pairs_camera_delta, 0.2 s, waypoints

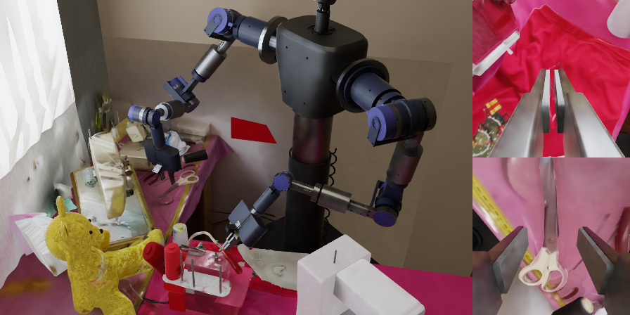R -275 87 2167, 8 75 66, -83 -32 46, 43. L -42 315 1837, -62 75 22, -37 -52 77, 4. Camera 1359, 0 -83 -56

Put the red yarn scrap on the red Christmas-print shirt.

R: position x=-1 y=-1 z=+3 rotation rx=+0.0 ry=+0.1 rz=+0.0 grip=-1 | L: position x=-13 y=+7 z=+13 rotation rx=-0.2 ry=-0.2 rz=+0.4 grip=-4
